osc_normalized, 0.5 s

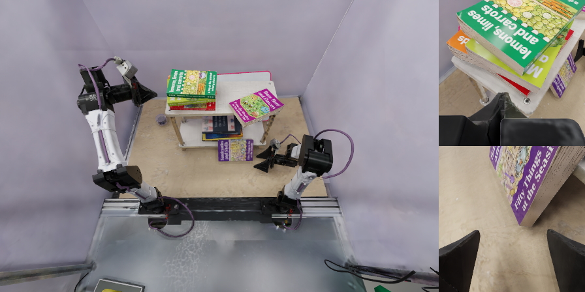R 244 -209 39, 27 95 -15, 88 -31 -35, 78. L 357 260 436, 58 -78 -23, -80 -60 1, 0. Camera -176 -3 952, 49 1 -87, 0 -100 -1

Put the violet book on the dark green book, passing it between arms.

[0.039, 0.177, -0.001, 0.006, 0.007, -0.005, -0.77, 0.000, 0.000, 0.000, 0.000, 0.000, 0.000, 1.00]
